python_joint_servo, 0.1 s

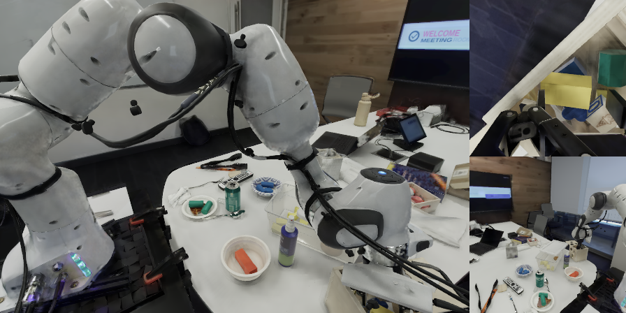R joints -29 56 -7 -95 -4 162 -54, 576 -419 99, 10 -22 -97, -40 88 -24, 66. Camera 136 -516 652, 45 77 -46, 86 -51 -2
arm.servo_j([-0.498, 0.973, -0.130, -1.652, -0.076, 2.826, -0.941])
arm.gripper.move(0.066)

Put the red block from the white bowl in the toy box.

arm.servo_j([-0.492, 0.978, -0.136, -1.646, -0.078, 2.824, -0.936])
arm.gripper.move(0.074)
